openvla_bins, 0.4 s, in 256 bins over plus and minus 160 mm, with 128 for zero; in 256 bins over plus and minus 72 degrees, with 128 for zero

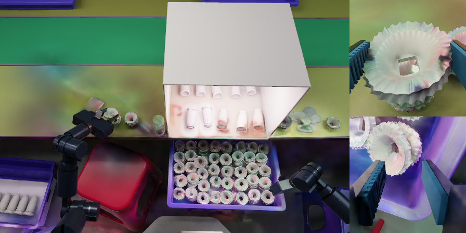R 507 377 1260, -14 54 83, 95 -15 26, 30. L -304 -13 1206, 39 -37 84, 88 43 -22, 59. Camera 1158, -1 -46 -89

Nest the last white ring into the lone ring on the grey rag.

126 132 137 128 128 128 79 129 132 134 128 128 128 52
